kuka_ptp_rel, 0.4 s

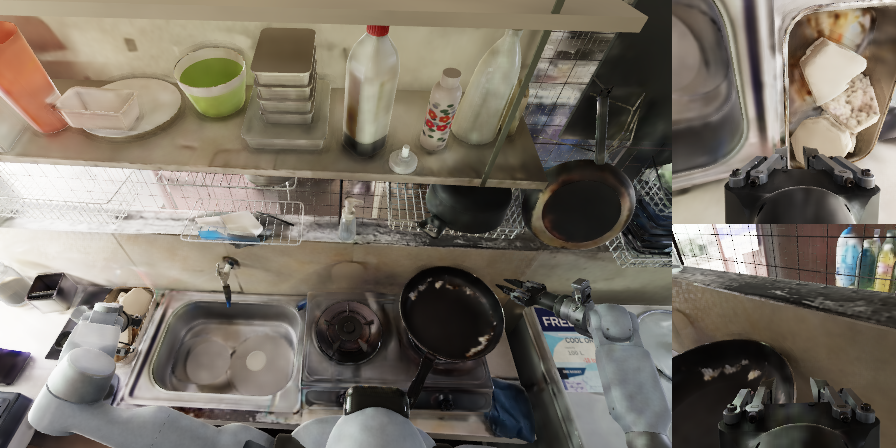R joints -91 1 63 82 70 -26 -54, 544 -454 315, 69 55 -48, 58 -81 -8, 40. L joints 86 29 0 -73 77 -10 -18, 452 760 139, 50 26 -83, 0 95 30, 17. Camera -84 54 1257, 67 2 -74, 5 -100 1

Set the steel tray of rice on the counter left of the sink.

END
